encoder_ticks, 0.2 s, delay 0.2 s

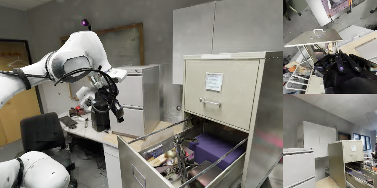R joints 2 -64 -21 -135 -20 93 13, 248 -188 524, 31 -7 -95, 44 90 8, 10. Camera -150 -576 768, 80 55 -25, 56 -83 -4
2066,1323,1806,507,1818,3105,2201,10

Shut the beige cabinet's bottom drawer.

2034,1239,1746,460,1746,3046,2090,10
